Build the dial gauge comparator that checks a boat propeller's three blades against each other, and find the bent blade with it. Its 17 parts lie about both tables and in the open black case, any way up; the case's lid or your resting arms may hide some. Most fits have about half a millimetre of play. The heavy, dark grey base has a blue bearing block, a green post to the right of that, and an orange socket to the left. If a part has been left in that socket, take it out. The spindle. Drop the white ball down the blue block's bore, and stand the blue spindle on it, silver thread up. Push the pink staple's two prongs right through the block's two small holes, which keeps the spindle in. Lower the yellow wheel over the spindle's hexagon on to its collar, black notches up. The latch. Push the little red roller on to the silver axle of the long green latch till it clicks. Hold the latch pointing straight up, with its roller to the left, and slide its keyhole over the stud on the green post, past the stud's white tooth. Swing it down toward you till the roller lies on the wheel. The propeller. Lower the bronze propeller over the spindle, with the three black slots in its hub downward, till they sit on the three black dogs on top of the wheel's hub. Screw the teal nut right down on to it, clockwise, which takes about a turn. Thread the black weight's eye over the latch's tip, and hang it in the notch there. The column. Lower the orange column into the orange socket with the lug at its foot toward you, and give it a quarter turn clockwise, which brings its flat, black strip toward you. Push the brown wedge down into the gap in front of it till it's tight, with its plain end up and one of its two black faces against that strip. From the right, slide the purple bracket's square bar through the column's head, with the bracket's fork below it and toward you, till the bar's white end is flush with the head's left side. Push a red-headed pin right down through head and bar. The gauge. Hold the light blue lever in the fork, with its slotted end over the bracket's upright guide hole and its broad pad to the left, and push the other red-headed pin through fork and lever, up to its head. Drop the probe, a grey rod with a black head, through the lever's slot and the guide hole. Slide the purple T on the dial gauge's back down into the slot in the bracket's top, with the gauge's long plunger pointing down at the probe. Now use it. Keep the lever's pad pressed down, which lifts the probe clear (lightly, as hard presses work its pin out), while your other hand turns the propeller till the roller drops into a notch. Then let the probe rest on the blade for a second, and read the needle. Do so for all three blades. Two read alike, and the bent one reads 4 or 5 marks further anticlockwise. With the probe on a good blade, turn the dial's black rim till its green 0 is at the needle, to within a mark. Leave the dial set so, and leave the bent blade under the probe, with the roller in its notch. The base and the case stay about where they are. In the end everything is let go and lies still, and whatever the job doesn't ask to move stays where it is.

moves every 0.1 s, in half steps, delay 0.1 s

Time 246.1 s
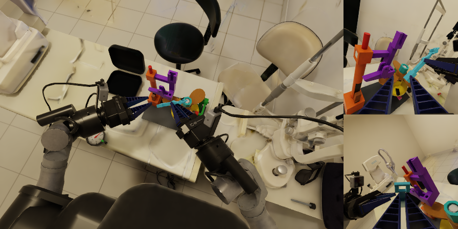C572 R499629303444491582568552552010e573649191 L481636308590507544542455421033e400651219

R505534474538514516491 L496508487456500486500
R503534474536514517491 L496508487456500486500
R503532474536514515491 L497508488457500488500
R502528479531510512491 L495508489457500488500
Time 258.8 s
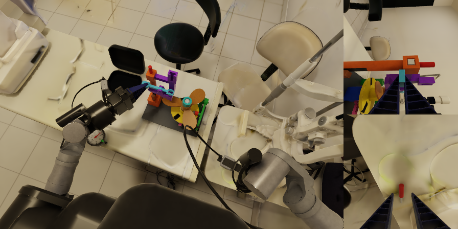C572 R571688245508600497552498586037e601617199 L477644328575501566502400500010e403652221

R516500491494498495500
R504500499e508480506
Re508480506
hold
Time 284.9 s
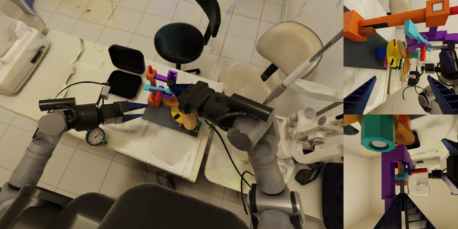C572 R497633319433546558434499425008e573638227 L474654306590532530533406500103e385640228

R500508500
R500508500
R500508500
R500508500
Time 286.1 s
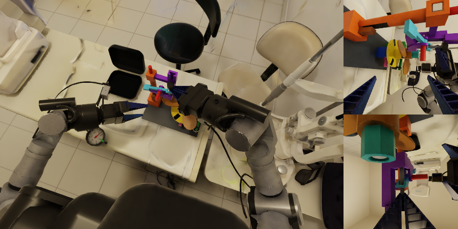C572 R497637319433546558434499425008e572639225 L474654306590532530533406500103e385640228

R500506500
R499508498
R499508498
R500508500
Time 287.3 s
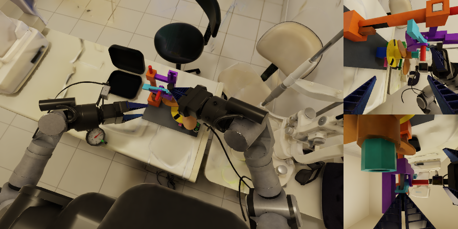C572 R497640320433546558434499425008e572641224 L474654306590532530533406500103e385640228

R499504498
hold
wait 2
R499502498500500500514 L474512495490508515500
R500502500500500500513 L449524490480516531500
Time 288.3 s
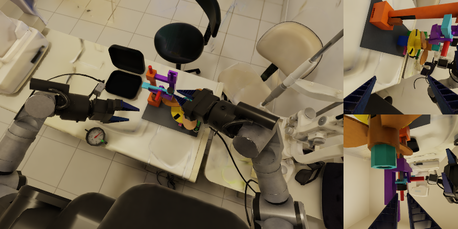C572 R503638314432547557435499424019e576640220 L461660302581558509558419510103e377626241

R558522479494490485540 L436528489475518534500
R557526481494488485540 L436528489475518536500
R546524487494490487540 L436526489475518536500
R539518491495492489540 L435526490475518536500
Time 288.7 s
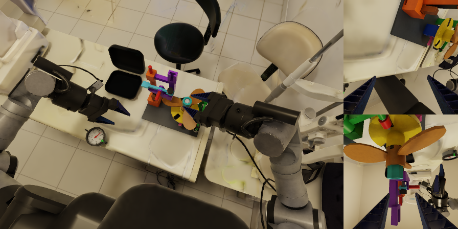C572 R514643309433556549442502418058e583635218 L448666299563576486578439514103e376616254

R528514490496494493539 L433526492475518536500
R527512492496496495524 L435526492477516536500
R515506496497496497509 L437526491477518534500e531468558
R506502500 L435526490475518534500e537472556
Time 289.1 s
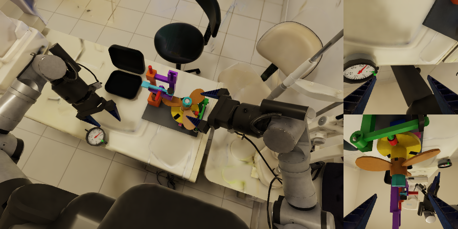C572 R519646307434561544446503416102e586633218 L435672297539585465592463511103e382611266

R501496502 L433524490475516536500
L441524490477516534500
L454518493481514526500
L459514495486510523500
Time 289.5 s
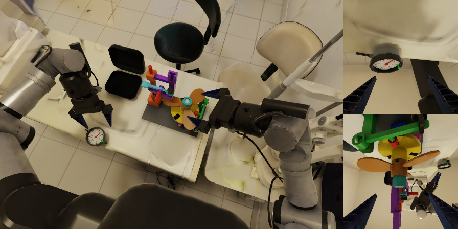C572 R519646307434561543447502415103e586632218 L422677294513584447599487504103e390608276

L467512495489508518500
L471510494490508515500
L482504497495504510500
L494500500
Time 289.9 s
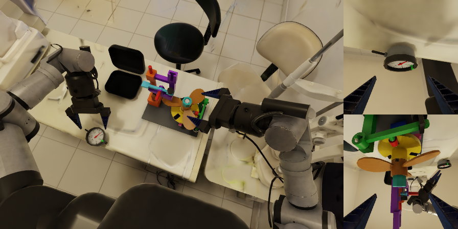C572 R519646307434561543447502415103e586632218 L416679293500580440600499499103e395605281

hold
hold
L501520483
L501540468
L498542465
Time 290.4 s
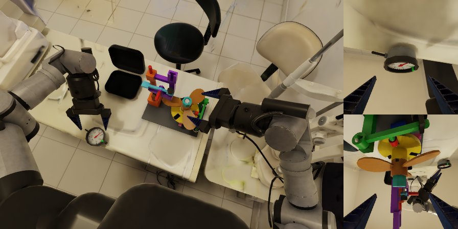C572 R519646307434561543447502415103e586632218 L416682292499580440600500498103e395605281

L498532471499500498500e488492493
L498524478e491486498
L493520483
L498512492500500500460
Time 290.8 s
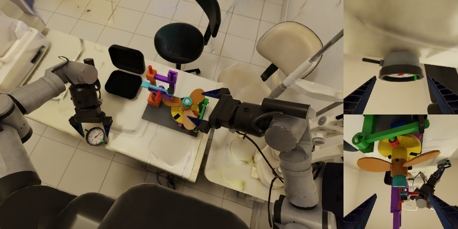C572 R519646307434561543447502415103e586632218 L416688286500580440600499498103e393605279

L496504495498500501460
L498502499500500500460
L499502498500500500460
L499502498500500500460
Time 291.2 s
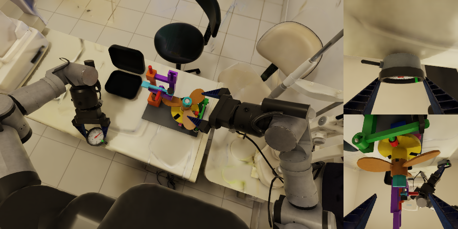C572 R519646307434561543447502415103e586632218 L416689285500580440600499498082e393605279

L498502499500500500460
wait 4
L502468499
L504434499
L534424503505500488490
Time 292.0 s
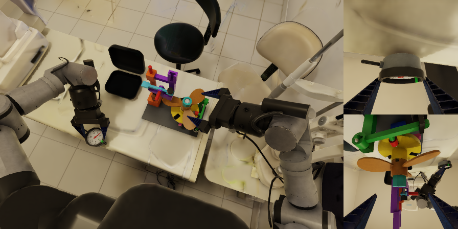C572 R519646307434561543447502415103e586632218 L416685285500579439600499499082e391603278

L565434500510502478490
L587442498514502469490
L599444496515500464490
L602446493513496465490e483466486
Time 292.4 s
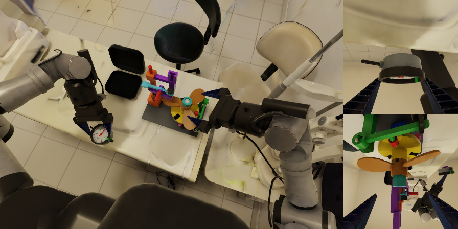C572 R519646307434561543447502415103e586632218 L430672285514582445598482498082e387595276

L602448491511494466490e485472486
L602450493512492463490
L604450493512490461490
L602450491510488462490
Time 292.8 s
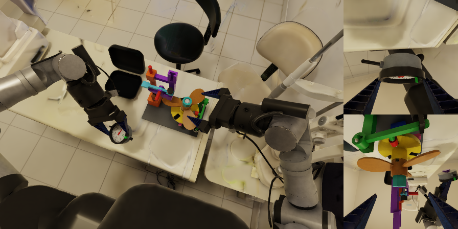C572 R519646307434561543447502415103e586632218 L452662284539580454590457502082e383590273

L602448493510486462490
L597442497509484460490
L594438500507482460490
L587434504505478461490
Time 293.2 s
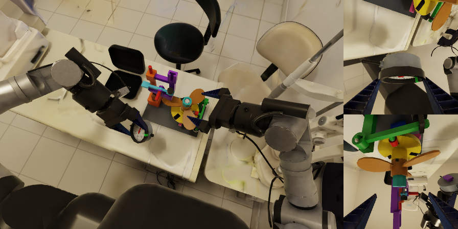C572 R519646307434561543447502415103e586632218 L473651283565567465574433508082e380588269

L583432505505476461490e483506476
L574432510505474461490e483510476
L572428510503474460490
L561434516502472464490
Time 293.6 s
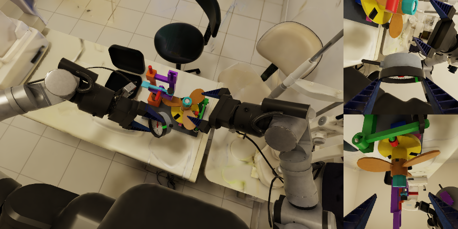C572 R519646307434561543447502415103e586632218 L490637286587546482549414516082e377589265

L553434518502472464490
L540436522502470464490
L531438527502470464490
L521440529500468465490
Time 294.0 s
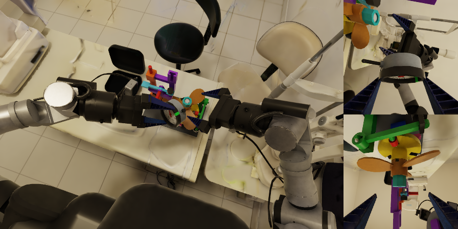C572 R519646307434561543447502415103e586632218 L499624291598522503521405522082e374595260

L518438532498468465490
L509444533499468467490
L506450534501468466490
L493464533501466466490e526614445
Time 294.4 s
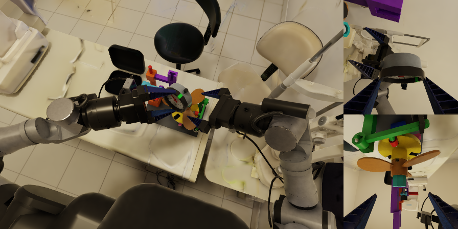C572 R519646307434561543447502415103e586632218 L502613299596498527492403524082e375612253

L485472534499466467490
L477482536497466470490
L473490535498468471490
L477502530498476478490
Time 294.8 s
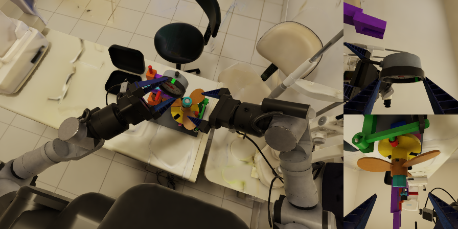C572 R519646307434561543447502415103e586632218 L499608306584478549465408518082e382634240

L485508527499482484490
L497514524500490492490
L504520522
L508518519
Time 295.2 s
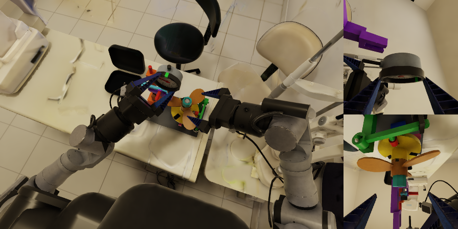C572 R519646307434561543447502415103e586632218 L497611312575471559455412515082e392645231

L508514519
L505506511
hold
L501494498
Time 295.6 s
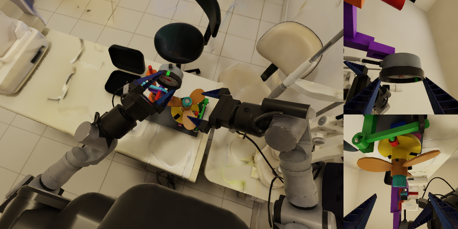C572 R519646307434561543447502415103e586632218 L497614315575472559455412516082e394647231

L501494498
L501494498
L502494499
L500496500
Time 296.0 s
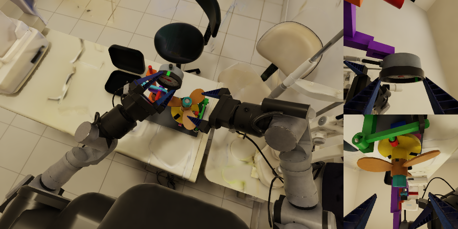C572 R519646307434561543447502415103e586632218 L498614315576471559455412515082e394647231

hold
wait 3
L500502500
L501504502
L499508504
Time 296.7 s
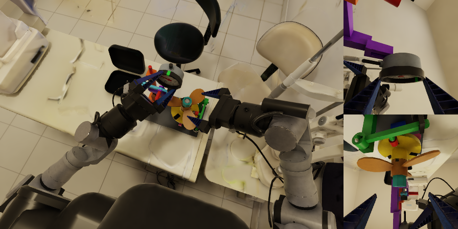C572 R519646307434561543447502415103e586632218 L498614315576471559454412515082e394647232

L500508506
L499506504
L501506502
L500506500
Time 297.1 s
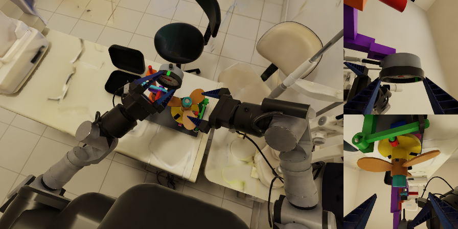C572 R519646307434561543447502415103e586632218 L498615315576471559454412515082e395648231

L500506500
L498508501
L500508500
L499508502
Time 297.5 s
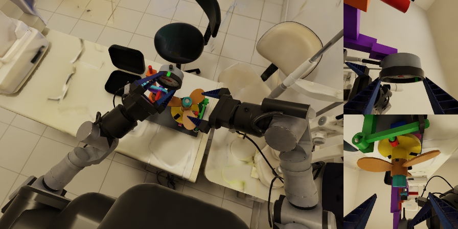C572 R519646307434561543447502415103e586632218 L498616315576471559454412515082e396648231

L500508500
L500506500
hold
hold
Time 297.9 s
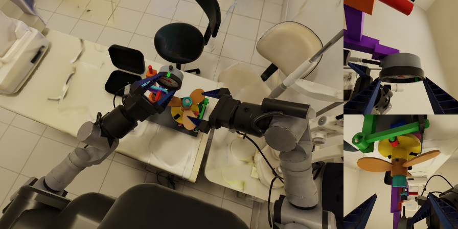C572 R519646307434561543447502415103e586632218 L498617315575471559454412515082e397649230

hold
L500508500
L500514500
L498518501
L498516501
L499516502
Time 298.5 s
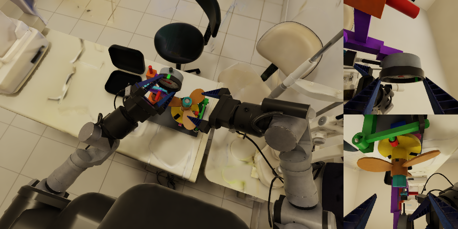C572 R519646307434561543447502415103e586632218 L498619315576471559454412515082e398650228

L501516502
L499516502
L498516501
L498518501
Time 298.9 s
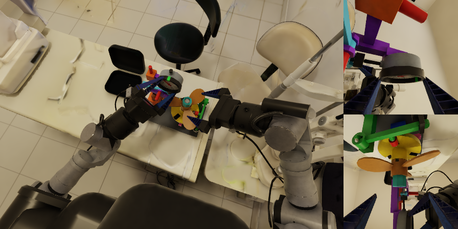C572 R519646307434561543447502415103e586632218 L498622315576471558454412515082e400651227

L499518502
L499512502
L500504500
L500502500
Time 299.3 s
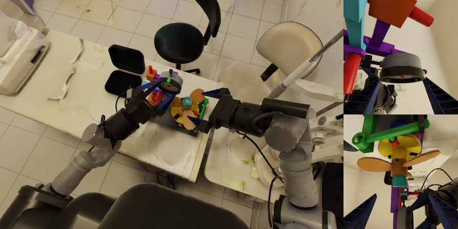C572 R519646307434561543447502415103e586632218 L498625315576470558454412515082e401652225

hold
R495484539491502492460 L498502501500498500520
R491468578483504486460 L498502501500498500520
R484480603483506476460 L471514479500500500518
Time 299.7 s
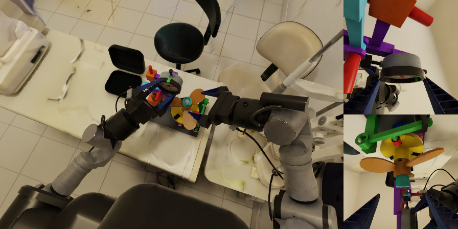C572 R519644312437566541446500416080e584628224 L497625315575470559454412514091e401651224

R485516604478508469460 L444524458
R484540573483506476460 L441524461
R489550549489506482460 L452514472499498502500
R493552525493502490473 L466496491497502511500
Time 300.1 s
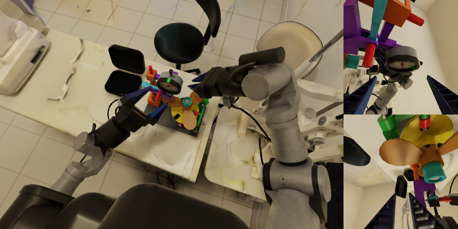C572 R517648329451580535442500419019e574615244 L488629309576471559455412514101e397648215

R487538512497500497490 L475486507498504521500
R492534507 L478476523499506534500
R491532505 L473476531500508542500
R497520503 L473478535501510546500
